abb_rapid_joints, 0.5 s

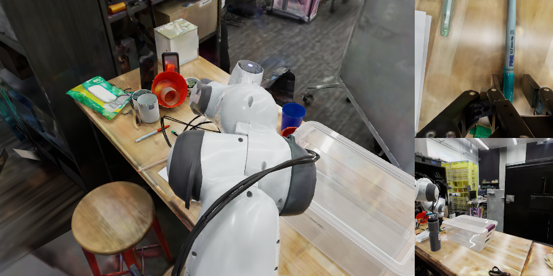R joints 35 49 7 -78 7 133 112, 558 523 13, -6 22 -97, 97 22 0, 33. Camera 2 -9 807, 47 52 -71, 74 -68 0
MoveAbsJ [34.9,48.9,7.3,-77.6,7.1,133.2,111.5], vmax, fine, tool0;
g_MoveTo 32.9;

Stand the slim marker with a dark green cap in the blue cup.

MoveAbsJ [34.9,48.9,7.2,-77.6,7.1,133.5,111.5], vmax, fine, tool0;
g_MoveTo 0.0;
